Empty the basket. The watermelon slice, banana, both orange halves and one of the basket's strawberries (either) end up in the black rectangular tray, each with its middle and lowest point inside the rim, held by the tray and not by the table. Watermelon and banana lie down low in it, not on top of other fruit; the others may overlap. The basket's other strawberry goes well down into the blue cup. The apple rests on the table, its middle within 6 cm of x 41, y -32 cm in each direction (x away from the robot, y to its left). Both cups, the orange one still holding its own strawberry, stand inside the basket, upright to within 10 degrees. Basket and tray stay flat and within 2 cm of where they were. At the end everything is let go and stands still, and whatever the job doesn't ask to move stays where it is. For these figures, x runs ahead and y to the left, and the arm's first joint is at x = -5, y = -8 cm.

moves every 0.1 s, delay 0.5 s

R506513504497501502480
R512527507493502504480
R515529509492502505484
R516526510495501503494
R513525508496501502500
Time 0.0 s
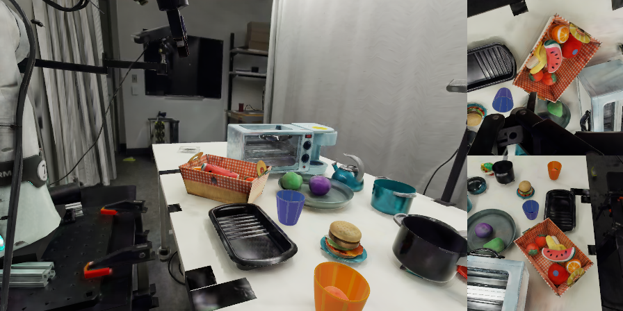C516 R467482427520596519488483598088e367411334

R513531508496501502500
R517532509495501503500
R517529510494502503500
R515528510493502503500
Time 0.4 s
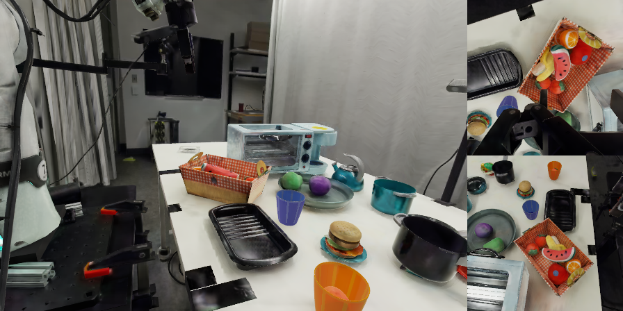C516 R472492430515598511490490599068e376406341

R515530510494501503500
R516530509494502503500
R516530509494502503500
R515530511494501503500
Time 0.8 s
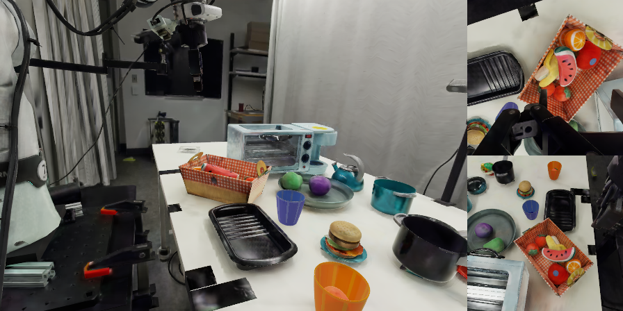C516 R477504432510599505491496600069e388403349

R516530510494501503500
R515530509494502503500
R516529509494502504500
R516529509493502504500
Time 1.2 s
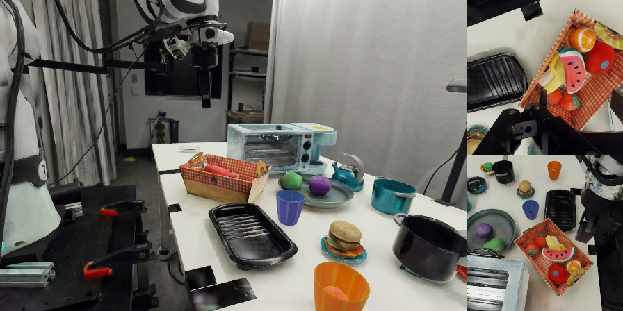C516 R482517436505600496494505600069e405401358

R516529509493502503500
R516531510494501502500
R514528508496501502500
R513524507496501502500
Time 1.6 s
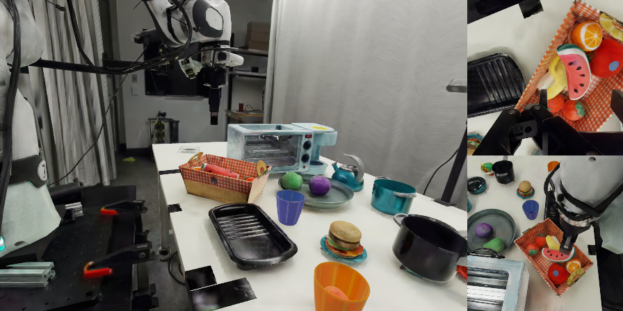C516 R488529440500599488495512599069e425405364

R511517505497501501500
R508513505497501501500
R506512504497500501500
R507512503497500502500
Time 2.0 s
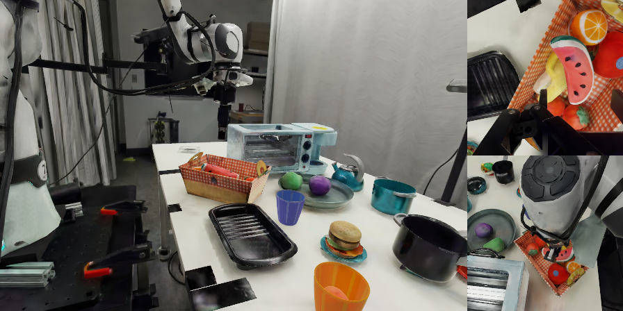C516 R493542443495598480496520598069e442413370

R506510503497501501500
R505507501
R504506501498500500500
R503505501
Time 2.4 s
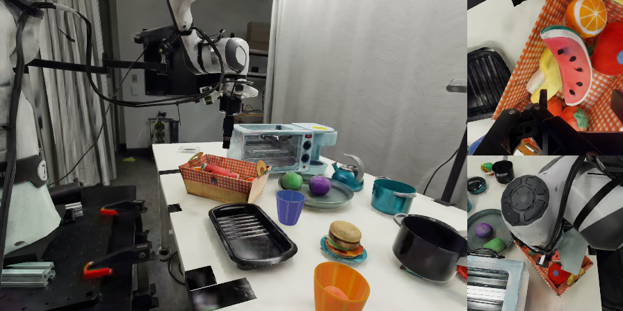C516 R497549445492597476496524597069e450419374

R504506502498501501500
R504506501497501502500
R503505501497501501500
R503502501
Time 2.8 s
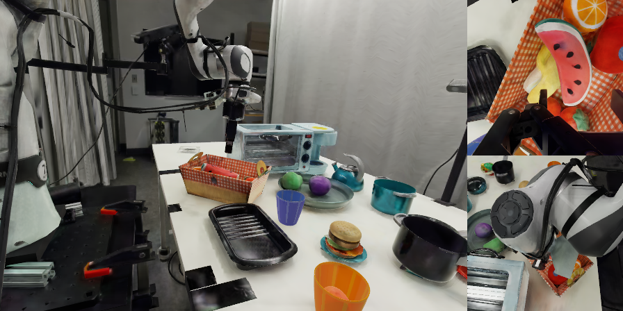C516 R499553446491596473496527596069e454423377

hold
hold
hold
hold
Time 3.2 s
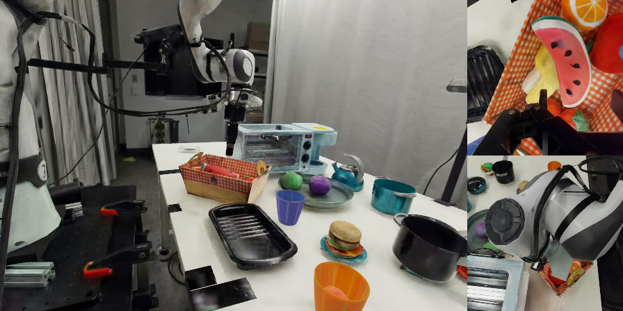C516 R500555447488595471497529596069e456426379

hold
hold
hold
R498514495
R497524492
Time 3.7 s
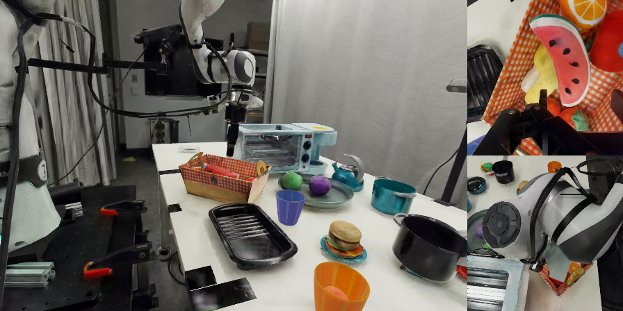C516 R500555447488595470497530595069e457427380

R497529492
R500518496
R500511498
R499511498
R498514497
R499512497
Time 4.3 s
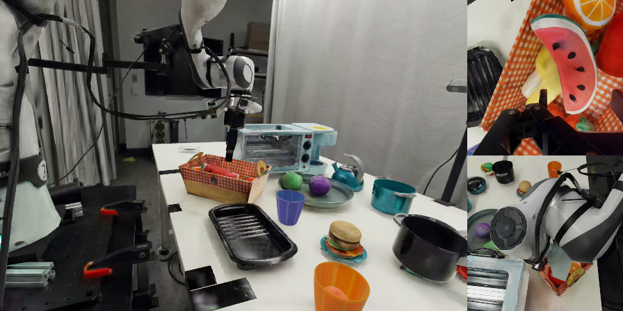C516 R499561444489595469497530595069e458428380

R500507499
R500506500
R500507500
R499509499
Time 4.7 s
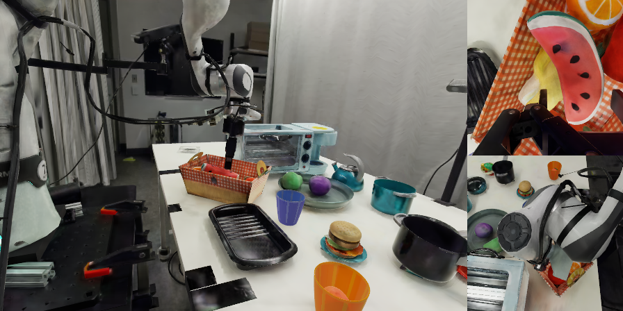C516 R499567443489595470497530595069e459430381

R499509498
R499506499500499500460
R500503501500499500460
R500501502501500501460
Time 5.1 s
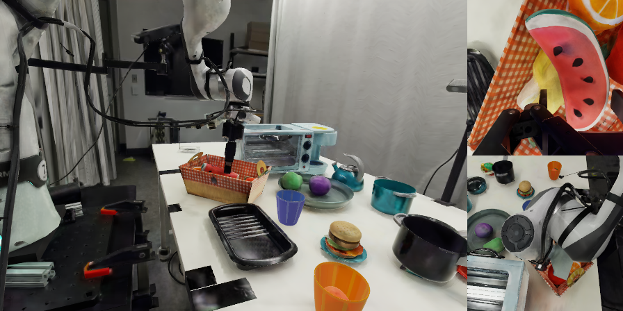C516 R498569442489595470497530595069e460431381

R501501501501500501460
R501501500500500501460
R500501501500500500460
hold
